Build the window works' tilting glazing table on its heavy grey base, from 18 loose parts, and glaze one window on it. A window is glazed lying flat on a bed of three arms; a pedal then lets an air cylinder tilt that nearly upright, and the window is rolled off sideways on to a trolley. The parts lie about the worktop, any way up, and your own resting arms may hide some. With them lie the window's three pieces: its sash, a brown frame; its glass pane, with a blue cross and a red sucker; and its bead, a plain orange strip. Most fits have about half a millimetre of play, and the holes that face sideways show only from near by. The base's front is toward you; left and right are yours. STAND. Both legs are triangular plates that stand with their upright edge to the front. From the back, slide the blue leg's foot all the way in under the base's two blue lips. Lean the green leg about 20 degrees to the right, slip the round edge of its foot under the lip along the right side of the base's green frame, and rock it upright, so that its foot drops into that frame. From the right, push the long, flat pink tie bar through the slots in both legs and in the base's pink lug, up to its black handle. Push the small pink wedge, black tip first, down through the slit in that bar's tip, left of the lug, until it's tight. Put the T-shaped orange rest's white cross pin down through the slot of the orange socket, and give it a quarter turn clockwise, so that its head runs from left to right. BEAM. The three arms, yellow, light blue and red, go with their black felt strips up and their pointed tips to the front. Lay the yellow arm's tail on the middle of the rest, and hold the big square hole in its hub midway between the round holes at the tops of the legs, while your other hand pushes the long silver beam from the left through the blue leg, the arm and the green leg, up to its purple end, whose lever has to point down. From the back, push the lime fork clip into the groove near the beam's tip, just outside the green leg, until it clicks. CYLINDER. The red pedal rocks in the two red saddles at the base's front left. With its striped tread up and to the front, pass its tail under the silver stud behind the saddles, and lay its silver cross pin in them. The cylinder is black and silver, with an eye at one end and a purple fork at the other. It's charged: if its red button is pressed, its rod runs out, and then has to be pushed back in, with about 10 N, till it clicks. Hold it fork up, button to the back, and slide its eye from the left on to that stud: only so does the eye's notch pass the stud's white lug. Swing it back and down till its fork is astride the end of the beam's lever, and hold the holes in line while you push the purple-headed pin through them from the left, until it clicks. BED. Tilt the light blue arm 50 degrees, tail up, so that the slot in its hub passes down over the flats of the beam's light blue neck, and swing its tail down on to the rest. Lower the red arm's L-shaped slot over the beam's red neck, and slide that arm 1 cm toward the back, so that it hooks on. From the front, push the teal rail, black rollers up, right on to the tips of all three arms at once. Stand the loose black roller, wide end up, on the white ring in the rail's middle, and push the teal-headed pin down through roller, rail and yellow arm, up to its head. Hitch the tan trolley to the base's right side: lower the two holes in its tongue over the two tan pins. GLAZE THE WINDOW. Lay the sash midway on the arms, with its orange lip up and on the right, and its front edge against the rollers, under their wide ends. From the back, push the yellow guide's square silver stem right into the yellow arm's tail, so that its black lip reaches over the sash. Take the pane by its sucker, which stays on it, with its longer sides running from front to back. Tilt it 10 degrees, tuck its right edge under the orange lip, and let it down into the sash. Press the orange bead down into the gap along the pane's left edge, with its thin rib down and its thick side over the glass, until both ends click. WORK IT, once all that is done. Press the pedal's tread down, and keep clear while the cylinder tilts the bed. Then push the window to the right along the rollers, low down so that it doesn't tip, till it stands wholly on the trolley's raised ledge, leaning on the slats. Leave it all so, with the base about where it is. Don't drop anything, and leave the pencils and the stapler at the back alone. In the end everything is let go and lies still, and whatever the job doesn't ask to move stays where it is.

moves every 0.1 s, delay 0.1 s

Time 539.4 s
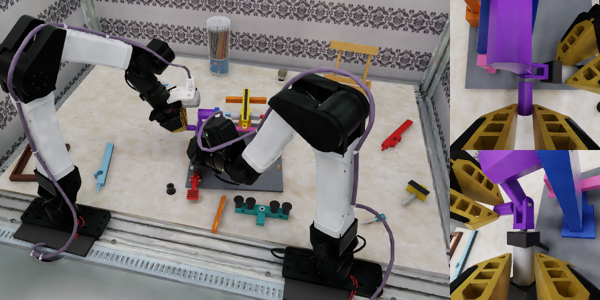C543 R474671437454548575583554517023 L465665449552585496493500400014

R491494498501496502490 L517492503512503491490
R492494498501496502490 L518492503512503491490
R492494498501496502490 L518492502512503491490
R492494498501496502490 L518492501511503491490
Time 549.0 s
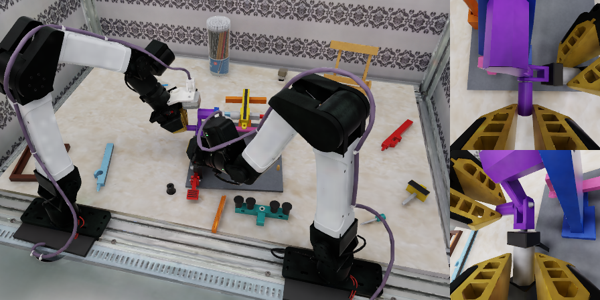C543 R474671437454548575583553518023 L466666449553585498493502400014

R493495498501498503490 L512494502502502494490
R493495498501498503490 L509496502501501495490
R493495498501498503490 L509496501501501496490
R493495498501498503490 L507498501501501497490
R493495498501498503490 L505499501
R493495498501498503490 L505499501
R493495498501498503490 L505499501
R493495498501498503490 L505499501
R493495498501498503490 L505499501
R493495498501498503490 L505499501
R493495498501498503490 L505499501
R493495498500498503490 L505499501
R493495498500498503490 L505499501
R493495498501498503490 L505499501
R493495498501498503490 L505499501
R493495498501498503490 L505499501
R493495498501498503490 L505499501
R493495498501498503490 L505499501
R496496499 L504499501501500498490
R498497500500500502490 L503499501
R499498501 L502499501500500499490
R500498501500500501490 L501499500
R502499501500501500490 L500500500
R502499501
R502499501
R502499501
R502499502
R502499501
R502499501
R502500501
R502500501
R502500501
R502499501
R502499501
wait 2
R501499501500500500526 L500500500500500500526
R500499501500500500526 L499501500500500500526
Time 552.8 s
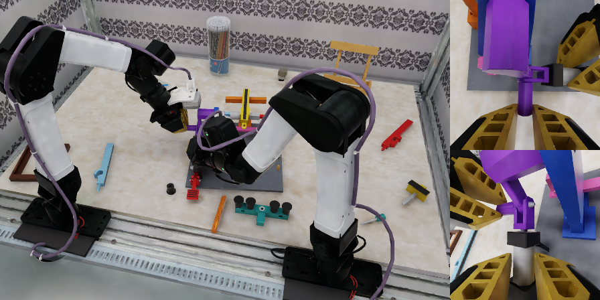C543 R474671437453548574583552519026 L467665449553585498493502400019

R501500501499501501521 L498501500500500501520
R508510502497506500500 L491506498498498505500
R508510502496506502500 L488507497497498506500
R508510502496507502500 L488507497497498506500
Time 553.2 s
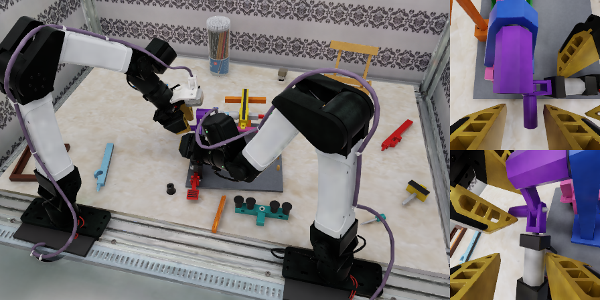C543 R472668436450546573583550526048 L469664450557582499491505401038

R511506496495507502500 L485501497497498506500
R515503489496506502500 L483494497498499505500
R519500482495506501500 L480487496498499505500
R522500477495505500500 L478482497499500504500
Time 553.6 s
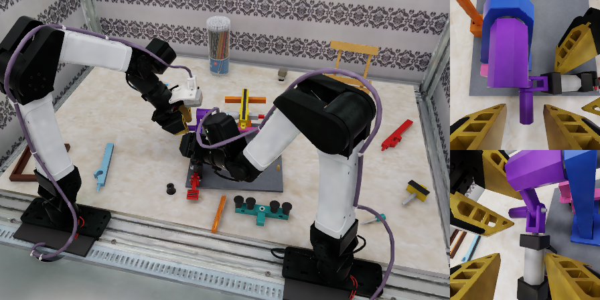C543 R473665435449544574581553525048 L467664449555584496492501400038

R524506476494505498500 L480478498500500502500
R531522475491506493500 L482477500502500501500
R531530480488507490500 L484485500501497502500
R529529485487507489500 L484492499499495503500
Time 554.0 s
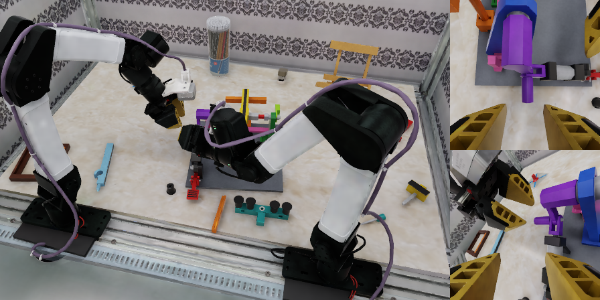C543 R473654430443536574576557530048 L463659450554584497493501400038

R530518493488509487500 L481499500496489505500
R532509499488509485500 L476503503494483507500
R529512502488509486500 L479502502495485506500
R532509506489509484500 L478503501494483507500
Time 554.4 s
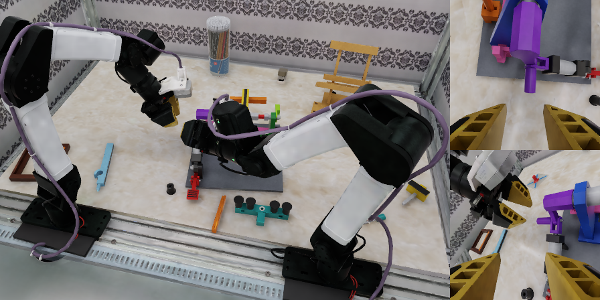C543 R474647428444537574577557530048 L460660451551586498501497400038

R538515508487509480500 L476505499493482507500
R539516507487509478500 L475506498493482507500
R539509508489508480500 L473507498493481508500
R539509507489507480500 L473509496493481508500
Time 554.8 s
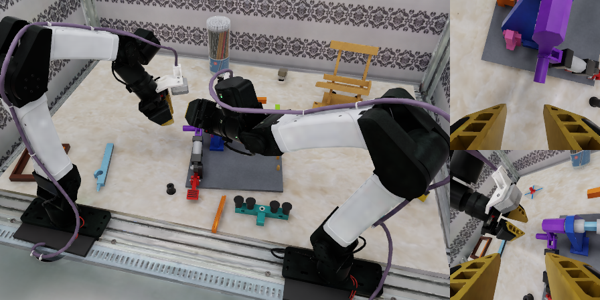C543 R479636433450539577581552527048 L456661453547588502518492402038

R542508509489507481500 L472509495492481509500
R542506508489507481500 L471510494492481508500
R543506507489506482500 L471509494493481508500
R542507506489506482500 L472509493493481508500
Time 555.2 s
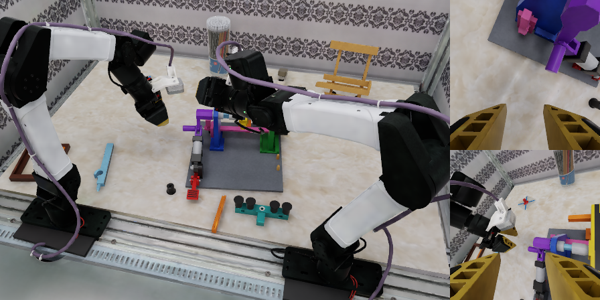C543 R487625438456541580586545524048 L451663454542591503534487407038

R544508504489506482500 L472508494493481508500
R545508503488506482500 L472508494493481508500
R545508502488506483500 L472509493493481508500
R547509501487506483500 L472509491493481508500
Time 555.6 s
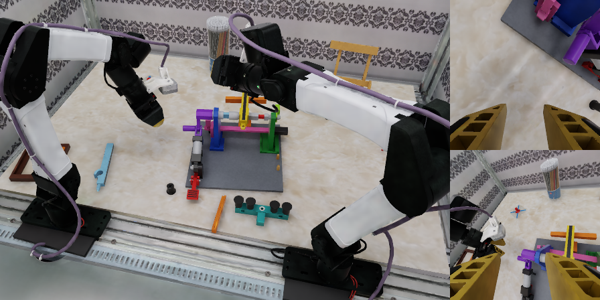C543 R497614443463543583591537521048 L446665455537593505550485415038

R547510498487506483500 L472509491493481508500
R547511497486506484500 L472508491493481508500
R547512495486506484500 L471508491494481509500
R548512493485506485500 L471508490494481509500
